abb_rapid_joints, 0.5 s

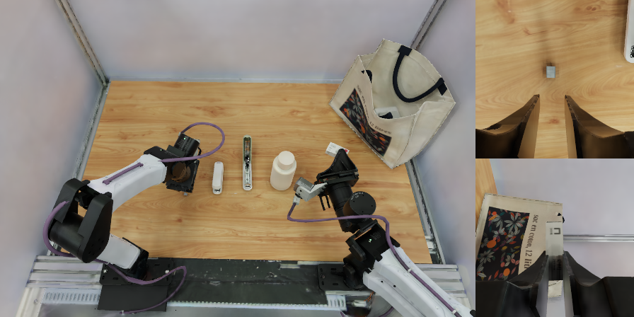R joints 33 27 10 17 20 -90, 269 -245 235, 97 22 -1, 1 0 100, 15. L joints -28 84 49 -36 -8 -16, 248 193 62, 34 -2 -94, -16 -99 -4, 25. Camera -174 10 970, 50 2 -86, 2 -100 -1
T_ROB_R: MoveAbsJ [32.6,26.6,9.9,17.4,19.7,-89.8], vmax, fine, tool0;
T_ROB_R: g_MoveTo 14.8;
T_ROB_L: MoveAbsJ [-27.8,83.5,48.9,-36.1,-8.3,-16.0], vmax, fine, tool0;
T_ROB_L: g_MoveTo 25.4;

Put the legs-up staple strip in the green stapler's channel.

T_ROB_R: g_MoveTo 11.7;
T_ROB_L: MoveAbsJ [-25.4,86.5,48.5,-32.4,-5.0,-12.8], vmax, fine, tool0;
T_ROB_L: g_MoveTo 25.2;
